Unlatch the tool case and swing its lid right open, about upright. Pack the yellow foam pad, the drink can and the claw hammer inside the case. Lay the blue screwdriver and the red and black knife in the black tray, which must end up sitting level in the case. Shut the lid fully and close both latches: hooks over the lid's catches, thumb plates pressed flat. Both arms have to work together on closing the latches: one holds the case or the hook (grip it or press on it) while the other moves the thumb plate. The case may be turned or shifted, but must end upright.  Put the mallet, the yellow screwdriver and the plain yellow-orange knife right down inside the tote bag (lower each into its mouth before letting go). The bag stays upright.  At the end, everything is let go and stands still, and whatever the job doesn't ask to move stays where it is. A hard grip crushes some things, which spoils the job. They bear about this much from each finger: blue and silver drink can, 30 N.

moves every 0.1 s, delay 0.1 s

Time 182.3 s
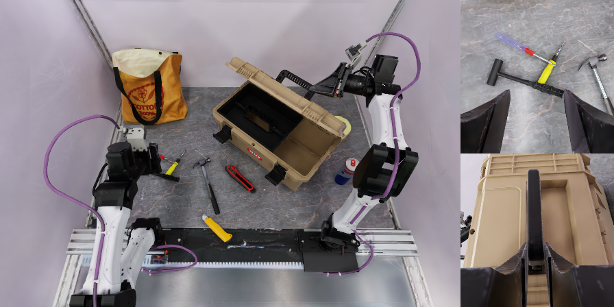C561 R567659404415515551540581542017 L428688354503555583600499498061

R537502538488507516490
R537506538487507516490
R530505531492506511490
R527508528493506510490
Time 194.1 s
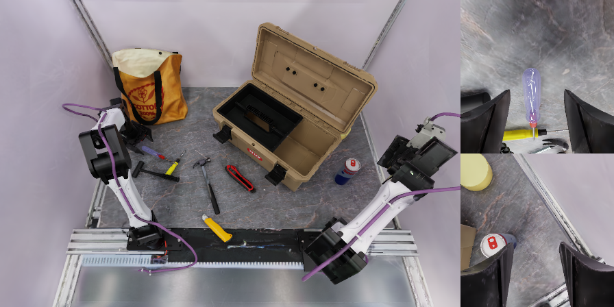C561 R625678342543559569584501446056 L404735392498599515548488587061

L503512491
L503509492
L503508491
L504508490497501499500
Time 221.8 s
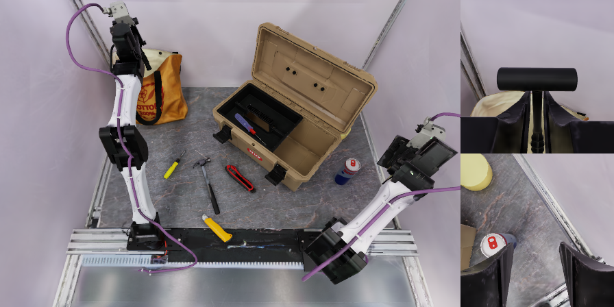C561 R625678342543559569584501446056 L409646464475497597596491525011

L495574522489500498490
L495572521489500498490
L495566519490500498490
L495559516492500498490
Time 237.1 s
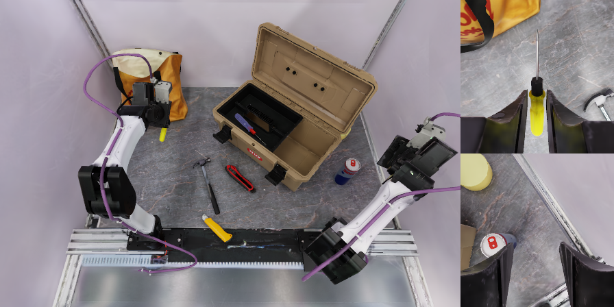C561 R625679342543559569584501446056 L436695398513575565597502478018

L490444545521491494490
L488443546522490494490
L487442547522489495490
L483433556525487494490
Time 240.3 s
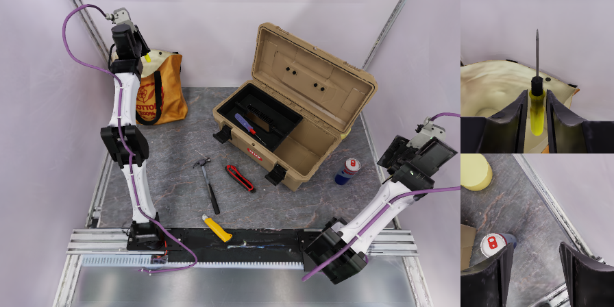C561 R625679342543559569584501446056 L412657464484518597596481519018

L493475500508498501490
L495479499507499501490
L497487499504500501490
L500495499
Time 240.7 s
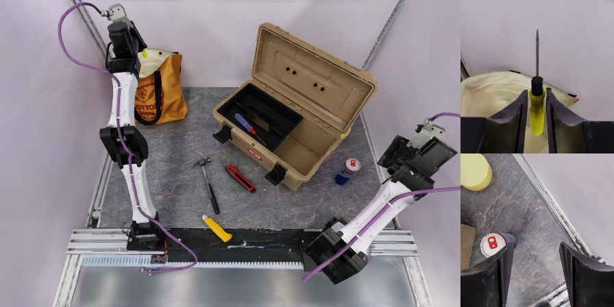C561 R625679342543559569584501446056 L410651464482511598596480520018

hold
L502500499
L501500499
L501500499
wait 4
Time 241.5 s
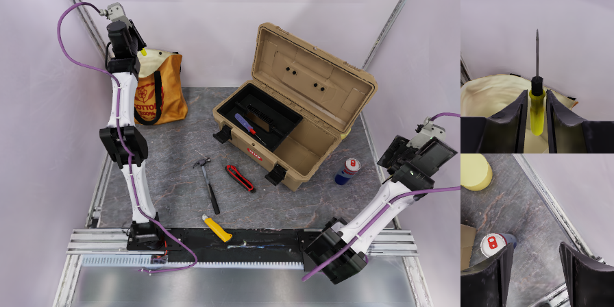C561 R625679342543559569584501446056 L410650464482510598596480520018

L501502499
L501503499
L501503500
L500517504497500500490
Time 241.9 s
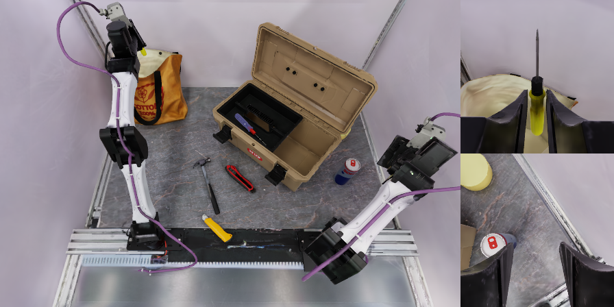C561 R625679342543559569584501446056 L410650464482510598596480520018

L500531509495500499490
L499545513492500499490
L499559517490500499490
L498568519489500499490
L498568518489500499490
L499551513492500499490
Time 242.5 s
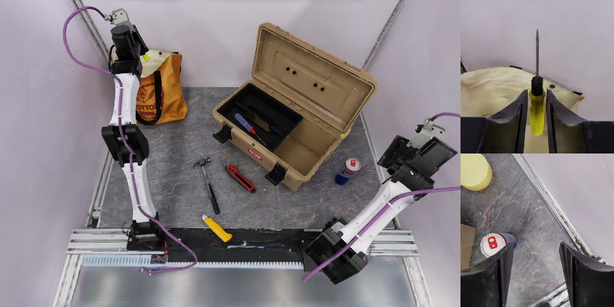C561 R625679342543559569584501446056 L410661467482517597596481521018

L499540510494500499490
L499533508496500499490
L499533508496500499490
L499536508495500499490
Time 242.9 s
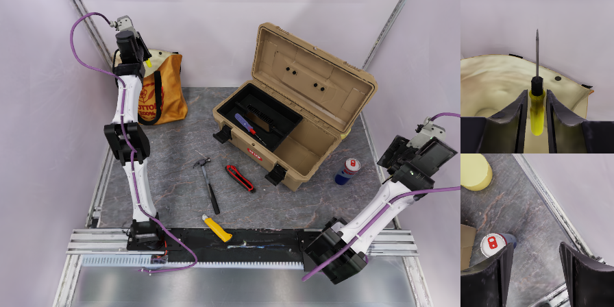C561 R625679342543559569584501446056 L409668469482521596596481522018

L499536509495500499490
L499534508496500499490
L499531507496500499490
L499528506497500499490
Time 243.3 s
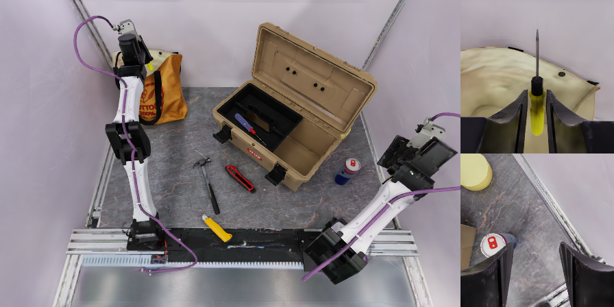C561 R625679342543559569584501446056 L409674470482525595596482522018

L499527507497500499490
L499528507497500499490
L499526506497500499490
L500522505
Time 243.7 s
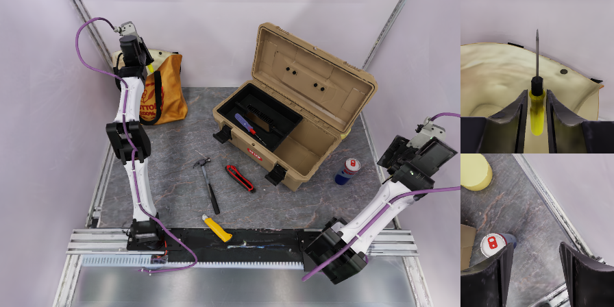C561 R625679342543559569584501446056 L409677470482526595596482523018

L500517504
L500516504
L500516504
L500516504
L499516504
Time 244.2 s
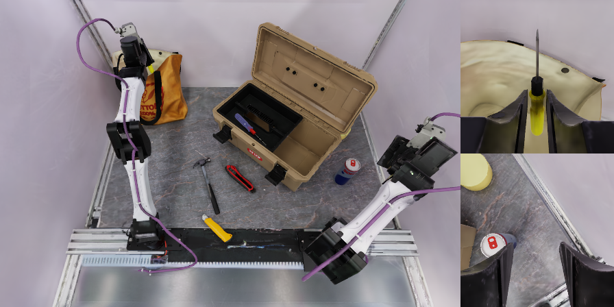C561 R625679342543559569584501446056 L409678470482527595596482523018

L500515503
L500510502
L500502501
L500495500
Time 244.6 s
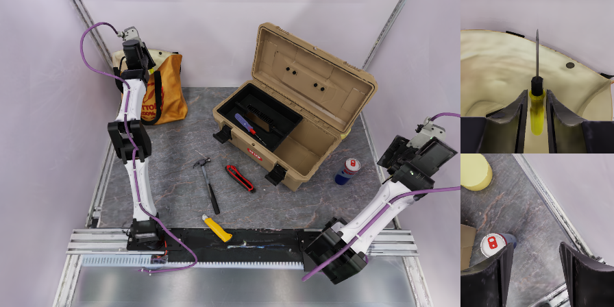C561 R625679342543559569584501446056 L409683471482529594596483523018

L500493500
L500494500
L500494500
L500495499
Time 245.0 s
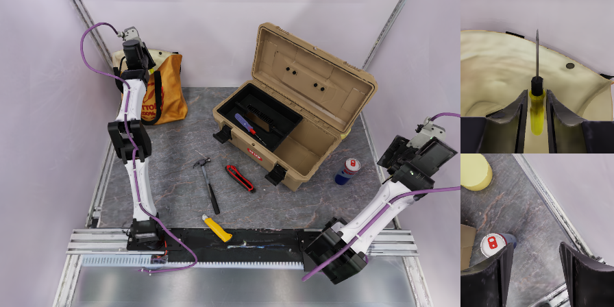C561 R625679342543559569584501446056 L409683471482529594596482523018

L500495499
L500495500
L500495500
L500495500
L500495500501500500524
L500495499501500500524
L500496499500500500521
L500497499
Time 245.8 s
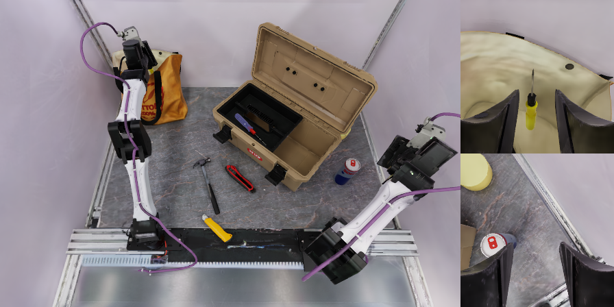C561 R625679342543559569584501446056 L409682471482528594596482523040

L500497499
hold
L500504499
L502491489
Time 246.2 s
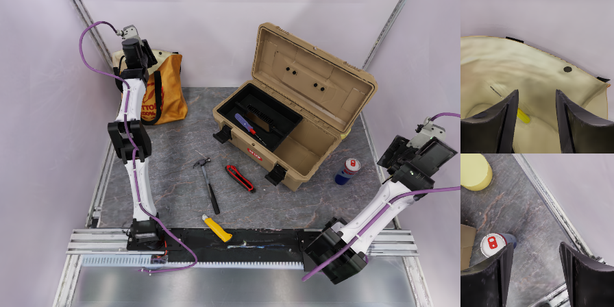C561 R625679342543559569584501446056 L409681471482527595596482523040

L505479480497499500500
L514465467494498499500
L523449456492496498500
L531448452492496498500
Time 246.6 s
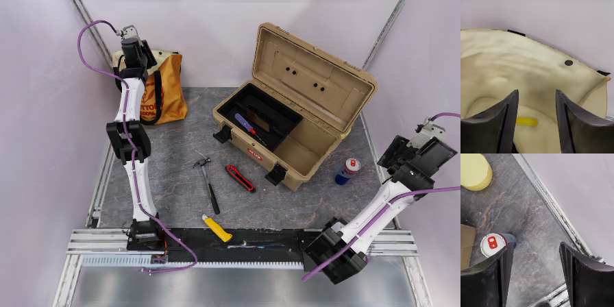C561 R625679342543559569584501446056 L410679468482532593595482524040

L536456452492496498500
L539470453491496498500
L526487465492496498500
L519502463490495498500
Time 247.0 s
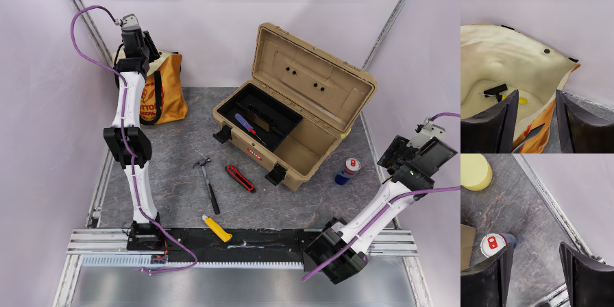C561 R625679342543559569584501446056 L420664456482535592595481526040

L516512460488494498500
L519514453487494498500
L516503462492495499500
L520498460494496499500
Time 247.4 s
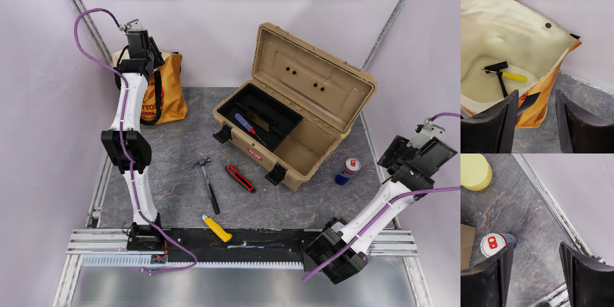C561 R625679342543559569584501446056 L424667446479546587593482532040

L518499458494495499500
L518508452491494499500
L514507462492495500500
L514508461492496500506
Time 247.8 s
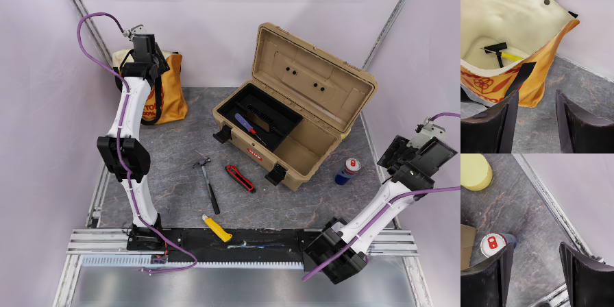C561 R625679342543559569584501446056 L430666436478550584592481535040

L513510459492495499506
L515517450489495499505
L513511459492496499500
L513510459492496499505
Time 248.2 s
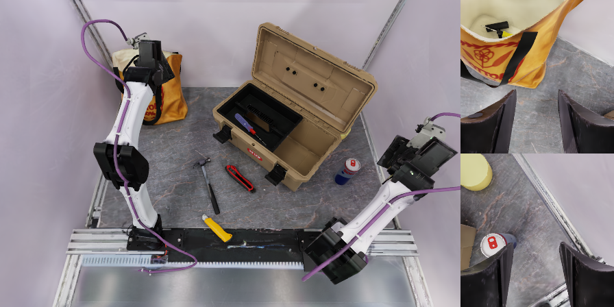C561 R625679342543559569584501446056 L435668425478556580591482538046

L511512457492495499505
L513519451489494499500
L511516459490495500500
L511515458491495500500
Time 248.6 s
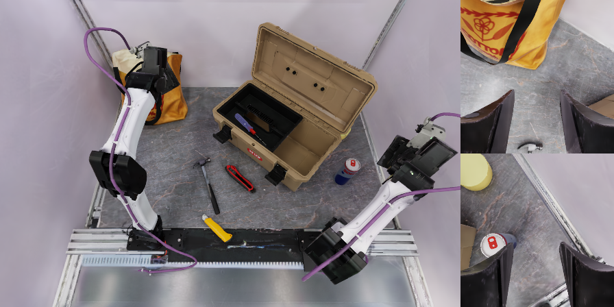C561 R625679342543559569584501446056 L439669415478561576589481541050

L509517456490495500500
L510523449488494500500
L508517458490496501500
L508517457490495501508
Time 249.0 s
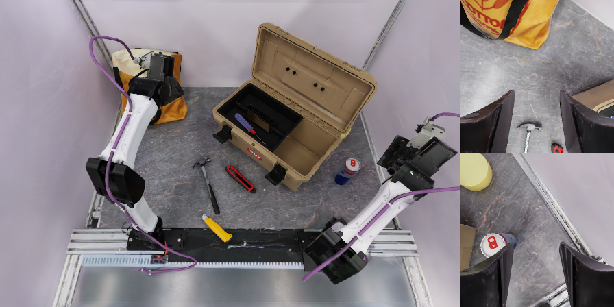C561 R625679342543559569584501446056 L444672405478567571588481545050

L507519455490495501508
L508524449488494500506
L506520457489496501500
L505519457490495501505
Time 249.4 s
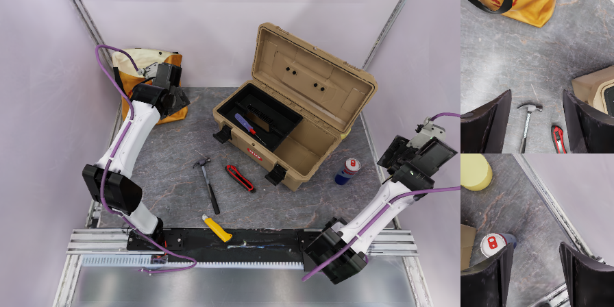C561 R625679342543559569584501446056 L448675393479573565586481548058

L505522456489494501505
L508527448487494501500
L505521457489496502500
L503521457489495502505
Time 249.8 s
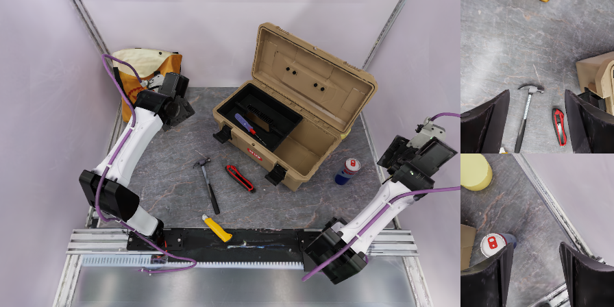C561 R625679342543559569584501446056 L452679384480578560584482551062

L502522456489495501505
L505527449487495501500
L504524455489496502500
L504524455489496501500
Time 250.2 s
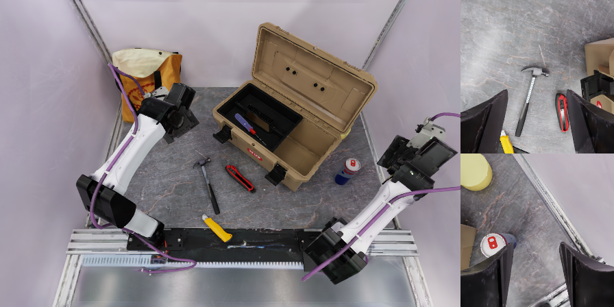C561 R625679342543559569584501446056 L455682374481582553582483555066

L505526454488496500500
L507529448486496500500
L504524457488497501500
L504524457488496500507
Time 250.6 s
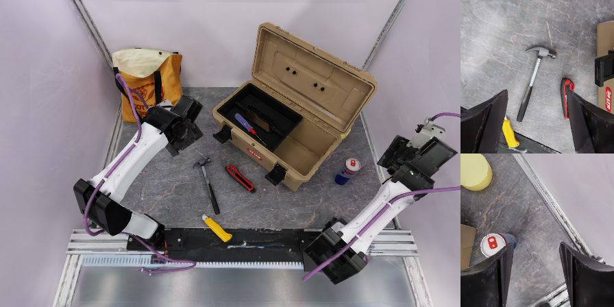C561 R625679342543559569584501446056 L459687363483586547580484559066

L503526455487496500507
L506531448486496500505
L503525456488497501500
L502526457488497501500
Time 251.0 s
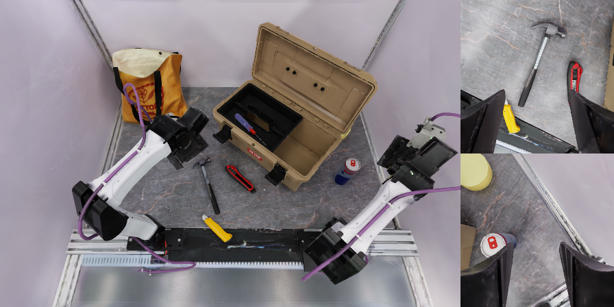C561 R625679342543559569584501446056 L463692353485591540577485562073

L502526457488496500500
L504531450486496500500
L502526458488497501500
L501526458488496500500
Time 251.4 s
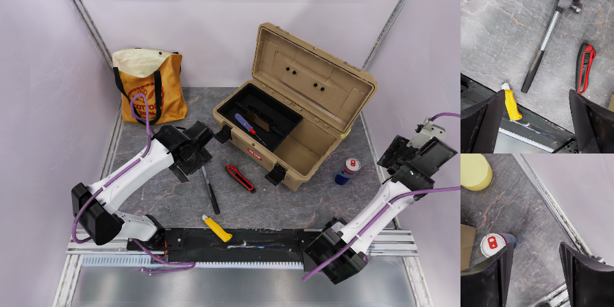C561 R625679342543559569584501446056 L467698344489594532575487565073

L501528457487496500500
L503532451486496499500
L502526461489498500500
L502526463489497500500
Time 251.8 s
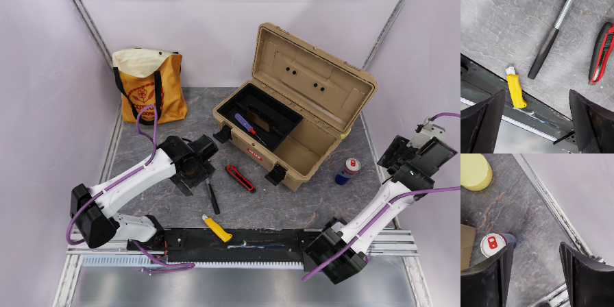C561 R625679342543559569584501446056 L470704333492597523573490568073

L503528462489496499500
L505533456488496498500
L502527463490497500500
L502526466490496499500
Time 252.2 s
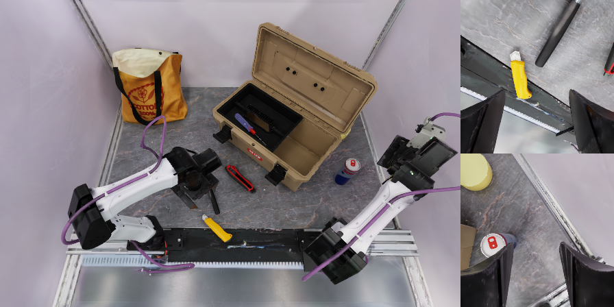C561 R625679342543559569584501446056 L473711324497599515571492570073

L501526470491496499500
L499529468491497500500
L498526469491498501500
L496519478493498502500
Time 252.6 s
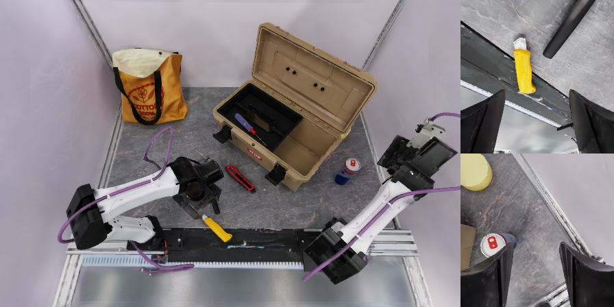C561 R625679342543559569584501446056 L476716317501600509568493573073

L494519483495499503500
L491520486496500505500
L489522485497501506500
L488521486497501506500
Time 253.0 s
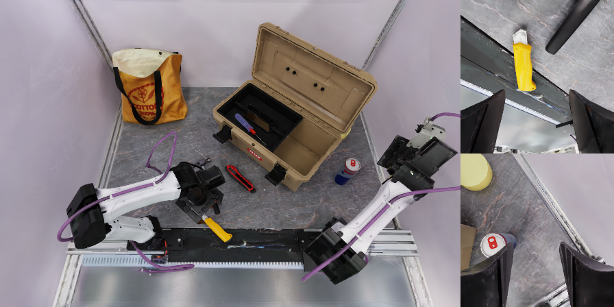C561 R625679342543559569584501446056 L478719314504600506566492574073

L488521487497501506500
L487520487497501507500
L487520487497501507500
L487519487497501507500
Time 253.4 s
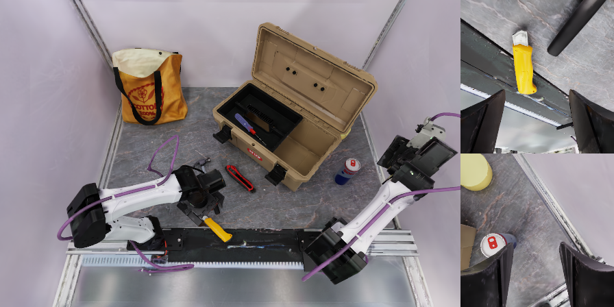C561 R625679342543559569584501446056 L479722313505600507566492575073

L485518489497501508500
L485516489497501508500
L484514490497501508500
L483514489497501509500
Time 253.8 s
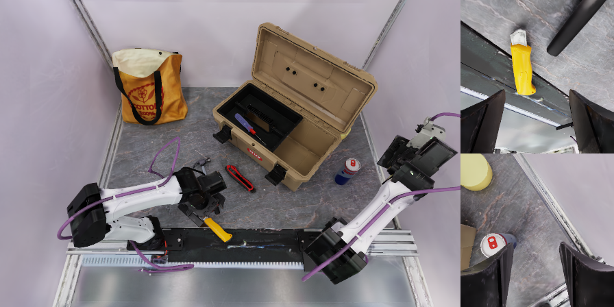C561 R625679342543559569584501446056 L480723313507600507566490575073

L482514489497502509500
L482514489497502509500
L483512491497501509500
L488508494498501506500
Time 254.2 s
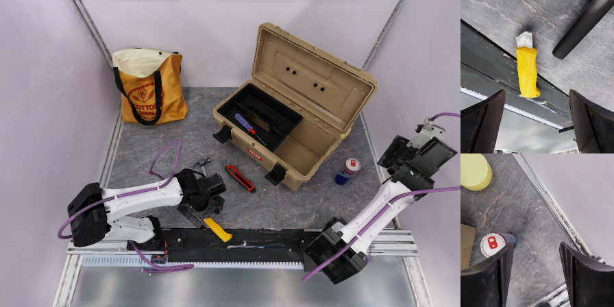C561 R625679342543559569584501446056 L478726311503600505567494574073

L493503497498500504500
L495501498
L497500499
hold
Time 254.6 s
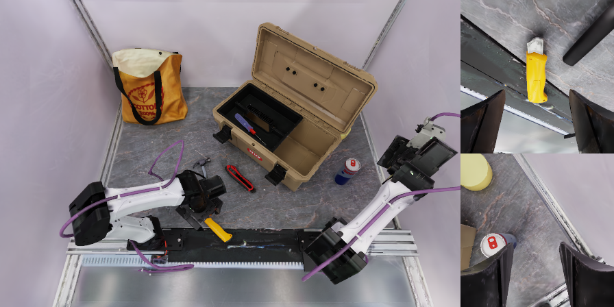C561 R625679342543559569584501446056 L476727310500600504567497574073

hold
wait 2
L500509499
L500517497
L500518497
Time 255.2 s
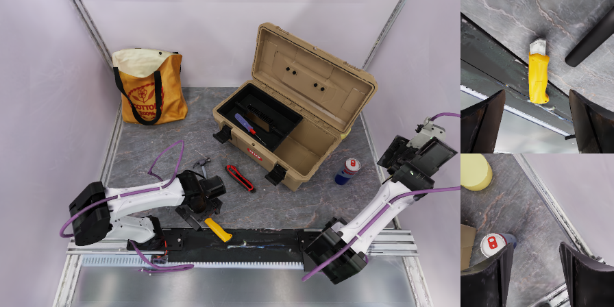C561 R625679342543559569584501446056 L475728309499600503567499574073

L503518499501499498500
L508515501502498497500
L509515501502498496500
L509513501502498497500
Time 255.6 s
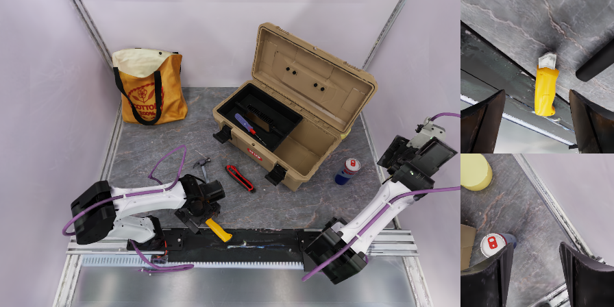C561 R625679342543559569584501446056 L474734308497600502567500575073

L508509502502499497500
L508507503502499497500
L507508503502499497500
L505510503
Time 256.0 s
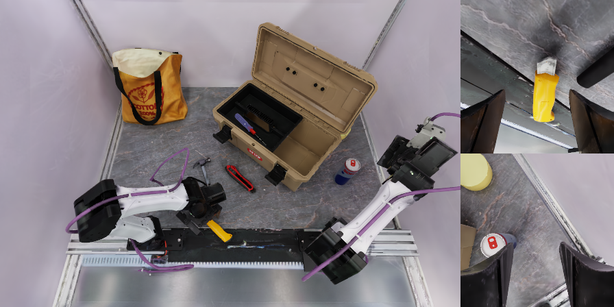C561 R625679342543559569584501446056 L474736308498600503566499575073

L504511502
L505508502
L505504503
L506502503
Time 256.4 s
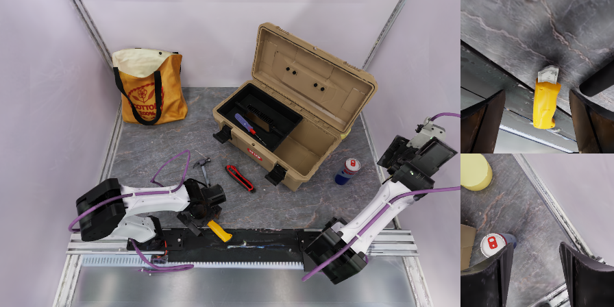C561 R625679342543559569584501446056 L474739308497600503566500576073

L504501502
L504501502
L503501502
L503501502
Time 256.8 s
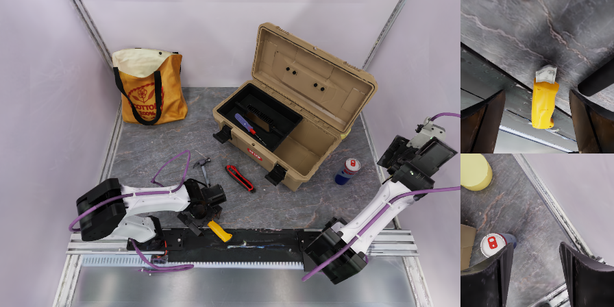C561 R625679342543559569584501446056 L475739308498600503565499576073

L502501501
hold
hold
hold
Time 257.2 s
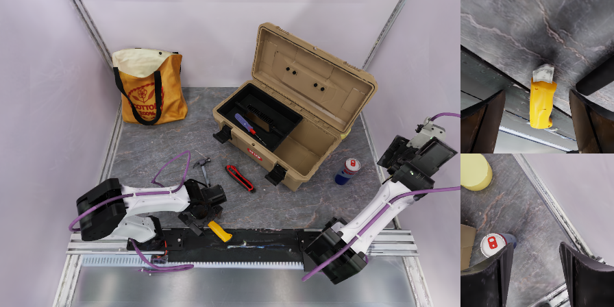C561 R625679342543559569584501446056 L476739308499600504565498576073

hold
L499500501500500501492
L499500500500500501492
L499500500500500500484
L500499500500500500484
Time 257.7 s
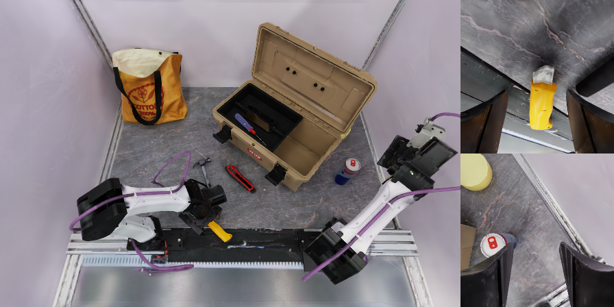C561 R625679342543559569584501446056 L475739308499600504565498576065

L501499500500500499484
L501499500500500500484
L501499501500500499484
L501499500500500499484
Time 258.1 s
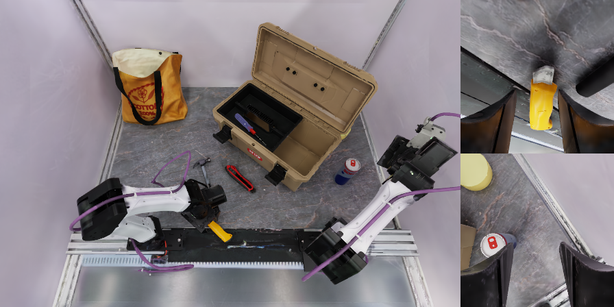C561 R625679342543559569584501446056 L475739308499600504565498576042

L501499501500500499484
L501499500500501500484
L500499500500500500484
L501499500500501500492
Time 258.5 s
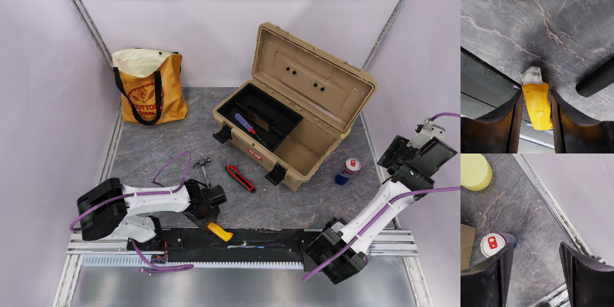C561 R625679342543559569584501446056 L475739308499600504565498576029

L501499500500500499492
L503482503502501500492
L504466505503502501490
L499448517510504503490
